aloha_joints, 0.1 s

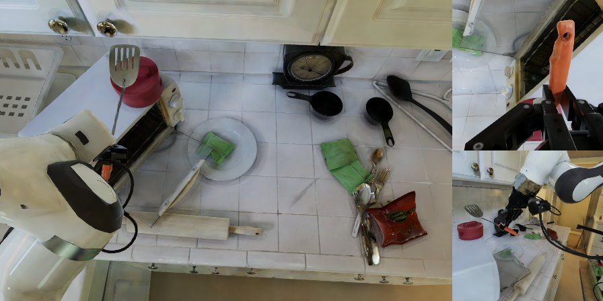R joints 6 -11 21 -127 -22 140 52, 549 239 301, 50 -7 -86, 16 99 2, 14. Camera 261 16 887, 41 -3 -91, -8 -100 -1
[0.109, -0.196, 0.367, -2.211, -0.376, 2.446, 0.908, 0.16]

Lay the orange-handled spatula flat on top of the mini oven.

[0.133, -0.040, 0.396, -2.029, -0.365, 2.340, 0.871, 0.00]
